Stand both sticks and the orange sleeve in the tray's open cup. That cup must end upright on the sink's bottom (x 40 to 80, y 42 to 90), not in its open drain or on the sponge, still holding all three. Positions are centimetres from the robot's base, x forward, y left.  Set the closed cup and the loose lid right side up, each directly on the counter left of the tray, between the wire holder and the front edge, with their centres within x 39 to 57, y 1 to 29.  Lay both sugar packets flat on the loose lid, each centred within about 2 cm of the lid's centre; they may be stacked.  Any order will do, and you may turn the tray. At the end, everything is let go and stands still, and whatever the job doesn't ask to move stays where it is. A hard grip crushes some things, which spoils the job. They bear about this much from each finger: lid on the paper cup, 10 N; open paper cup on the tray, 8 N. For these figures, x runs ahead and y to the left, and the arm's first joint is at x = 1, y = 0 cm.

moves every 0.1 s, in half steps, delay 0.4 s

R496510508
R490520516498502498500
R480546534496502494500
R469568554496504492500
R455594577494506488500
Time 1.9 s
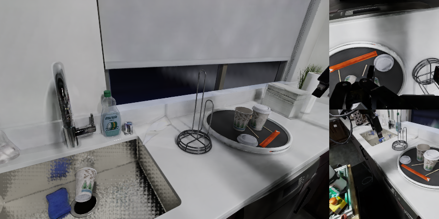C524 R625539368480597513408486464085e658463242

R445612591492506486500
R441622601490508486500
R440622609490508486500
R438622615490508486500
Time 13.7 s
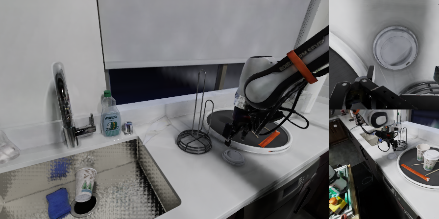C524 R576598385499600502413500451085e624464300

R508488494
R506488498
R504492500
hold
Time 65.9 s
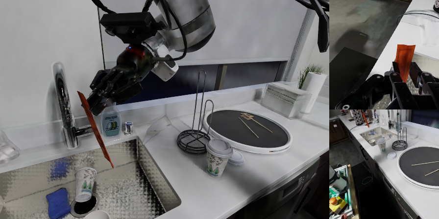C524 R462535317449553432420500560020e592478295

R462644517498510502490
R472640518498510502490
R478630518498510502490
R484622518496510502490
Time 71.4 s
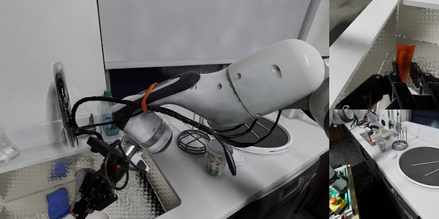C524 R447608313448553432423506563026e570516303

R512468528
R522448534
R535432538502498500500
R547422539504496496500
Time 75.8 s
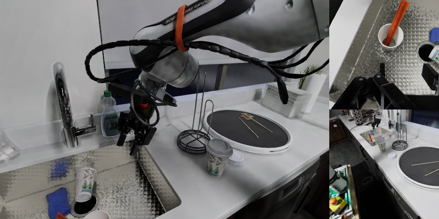C524 R473579344468587462423500564057e583488296

R512488500500496498474
R524478502500492498474
R556452507502484498477
R584430511504478500486
R618402514504470500495
R644384512504466500500
R666386516504466500500
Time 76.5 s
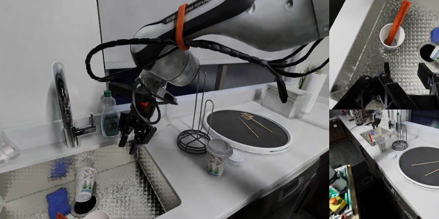C524 R474579344470587461422501562041e584488297

R674396520502466502500
R680420529500468502500
R681438539500472504500
R681454549500474504500
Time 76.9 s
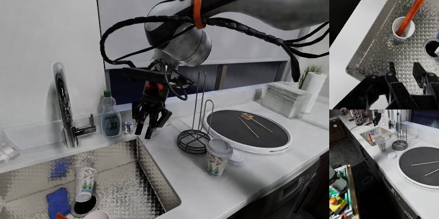C524 R488566349477588459414501551031e590482298

R677460554500474504500
R675462554500474504500
R671460554500474504500
R665470558504474504500
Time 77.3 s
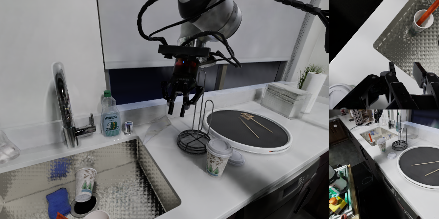C524 R513552358484589457408502538031e602473298

R661480562506474502500
R649506570514476502500
R639530576518476500500
R629558582526478500500
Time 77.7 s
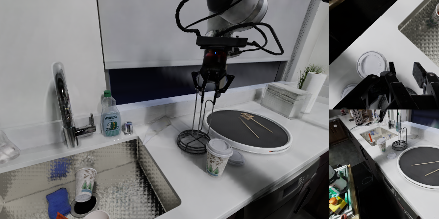C524 R540546370489589456404502528031e610469301

R621582590532478502500
R617594594536480501500
R617598592538480501500
R617598588542480501500
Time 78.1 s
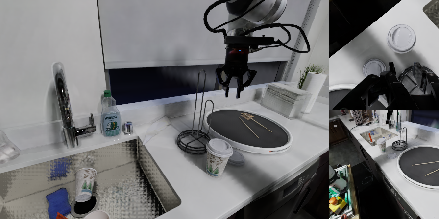C524 R564546384495592461402502518031e616468303

R619596584544480501500
R619594574548482501500
R621590566550484503500
R619588558550484503500
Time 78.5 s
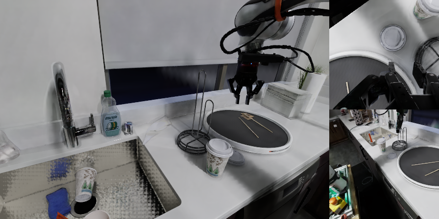C524 R582559401499597477401502511031e618468305

R617584552550484505500
R601582543546484503500
R582582535544486503500
R550584523536488503500
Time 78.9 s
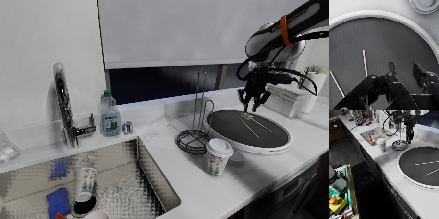C524 R602574417502600500400502506031e621468306

R526586518532490502500
R506582510526492502500
R498574506522494500500
R498554502518494500500
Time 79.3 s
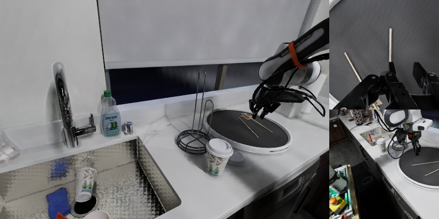C524 R619587426501598522400501501031e623469308

R500536500514494500500
R502516498510494500500
R502502496508496500500
R502496496508496498500
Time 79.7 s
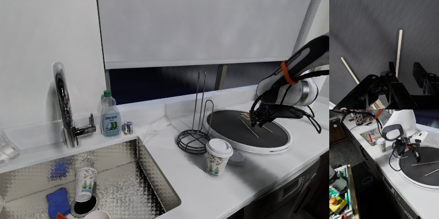C524 R620599428500595532400500500031e621472313

R500494494508496498500
R500494494508496498500
R500496494506496500500
R498498490504496500500
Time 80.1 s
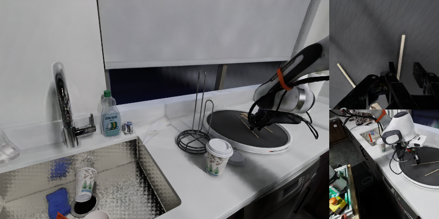C524 R621603429499594534400500500031e621474316

R498498490
R500494492
R500492494
R500492496
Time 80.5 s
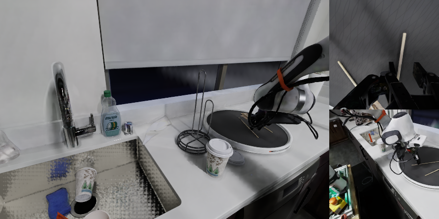C524 R621603429500593536400500499031e621474316

R498492498
R500496498
hold
hold
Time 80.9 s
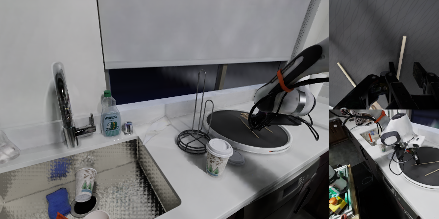C524 R621603428500593537400501498031e621474316

hold
hold
hold
R498506502
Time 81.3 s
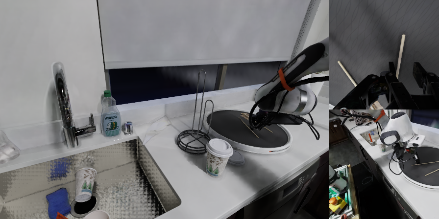C524 R621602428499593538400500498031e621473315

R500512504
R500520508500502500500
R502528512500504498500
R504532512
R502536514
R502536518
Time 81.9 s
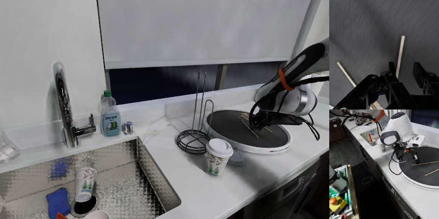C524 R620603428499593537400499498031e622473315

R502534520
R504530522
R504526524
R502520524
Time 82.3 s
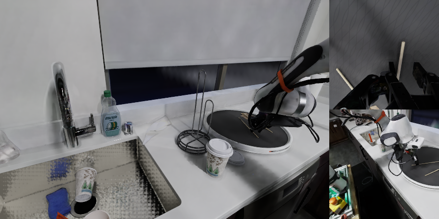C524 R620605427499593536400499498031e621474316

R502514524
R500510524504502498470
R500508524504502498470
R500506524504502498473
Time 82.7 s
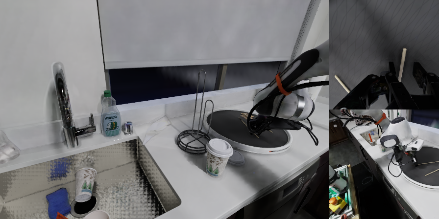C524 R621608426499593536400499499031e621475318

R502508520504500498482
R502508518502500498491
R502510516
R502504516
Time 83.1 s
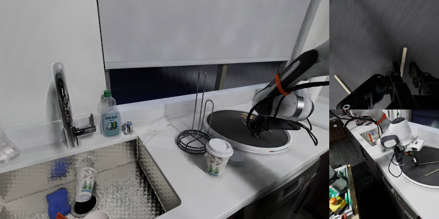C524 R621608427499593536400499499015e621476318

R500498514
R500480512
R502466510
R502442506
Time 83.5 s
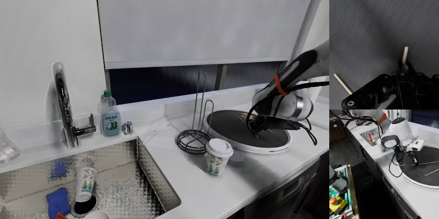C524 R621608428499593537400499499004e621476319

R500422498
R496420492
R496426486
R498452482496504502497
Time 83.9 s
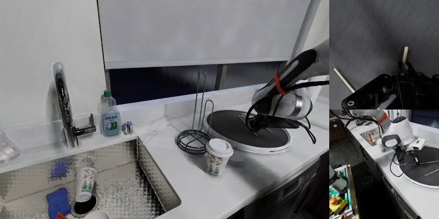C524 R621606430499592538400500499004e621476318

R500474480494504500497
R502492478494504500497
R502498478494502500497
R502500478494502500497
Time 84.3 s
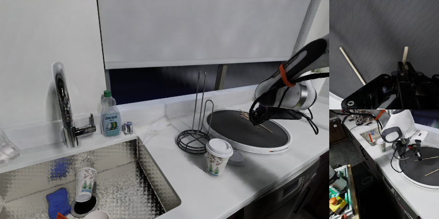C524 R621596432499592540400500498004e621473314

R502498480494502500497
R502496482
R500494486
R500494492
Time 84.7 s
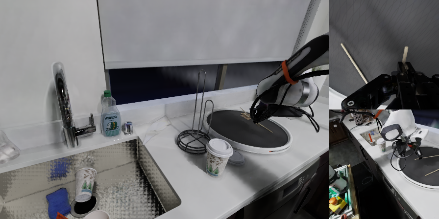C524 R621594432499592539400500498004e622471312

R500496496
hold
hold
hold
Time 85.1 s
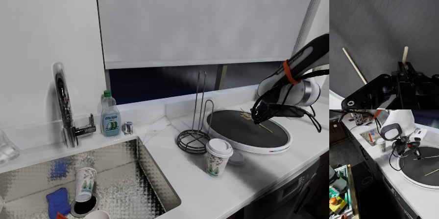C524 R621594430500593537400500499004e622471311

hold
hold
hold
hold
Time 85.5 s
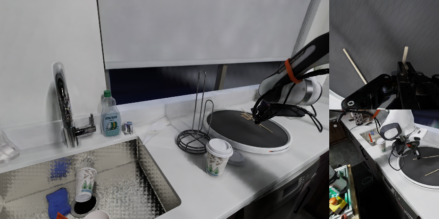C524 R621594429499593537400500499004e622470311

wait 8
R492492496496502500497
R486484490490506502497
R470458474478512508497
R455434463468516512497
R439402447456522519497
R429380437448526523497
R423370429442528523497
R421370427440530523497
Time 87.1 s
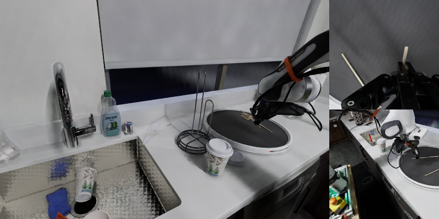C524 R618593426500595530400499503004e622469309

R413378421442530523497
R403388419442530523497
R391398410444528523497
R381402404446528521497
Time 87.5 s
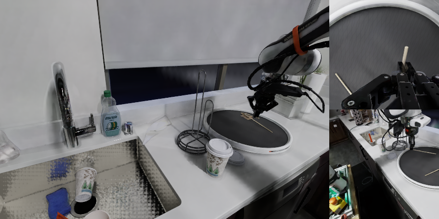C524 R608577416492600504402491516004e625466304

R373406398446528521497
R371406394446526521497
R370406392446526523497
R370402390446528523497
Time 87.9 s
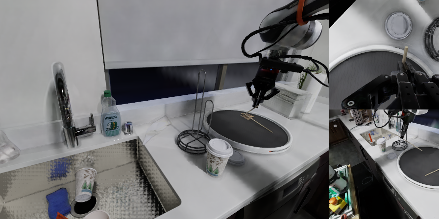C524 R595561402480595476407489534004e626465303

R368406390450526521497
R366408390452526519497
R356422392462520517497
R350438392468518514497
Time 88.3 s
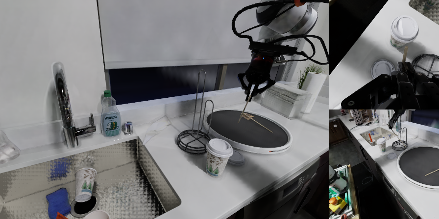C524 R576548385467582454413492548004e625465303

R342460392478512510497
R335476396484510508497
R329488404492510506497
R327494408494510506497
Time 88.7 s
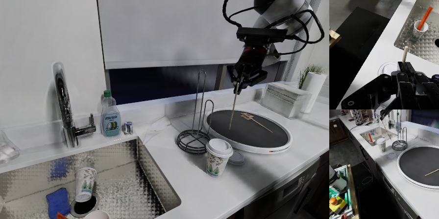C524 R556536370455568441419498559004e625465301

R329496412494510508497
R331496416492510510497
R329502422490510514497
R327510426490510518497
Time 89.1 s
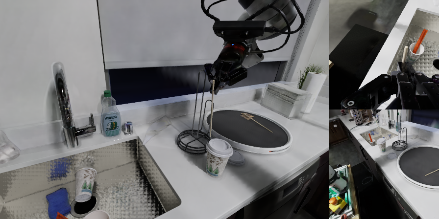C524 R532533354453562437420500560004e622464297

R323516430488508522497
R319516433488506524497
R323524438488504526497
R327530444490504528497
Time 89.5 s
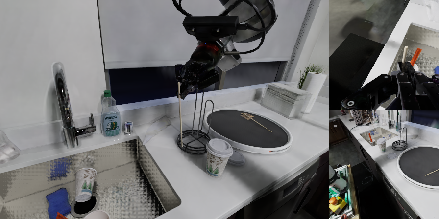C524 R507532339450557435421499561004e616465295

R345552456490504526497
R359568464492504524497
R386586478494504520497
R406598487496504516497
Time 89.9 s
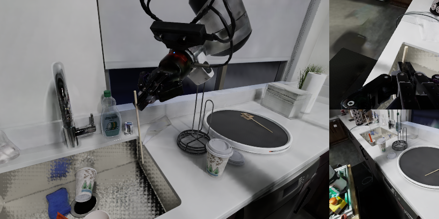C524 R483535325444548433422494562004e608469295

R430602499496504512497
R446602507498506510497
R462600513498506510497
R472598516500506508497
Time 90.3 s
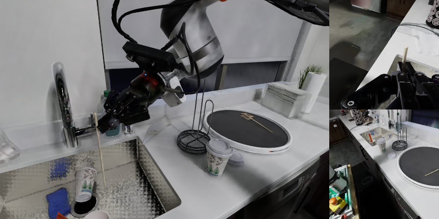C524 R466546317440540430422490561004e597476298

R478588516500506508497
R480578518500508506497
R480556518498508506497
R478540516498508506497
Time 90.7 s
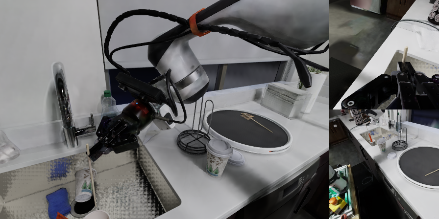C524 R462562315440538430422489561004e590483301

R478520516498506508497
R478506516500506508497
R478498516500508506497
R478496514500508506497
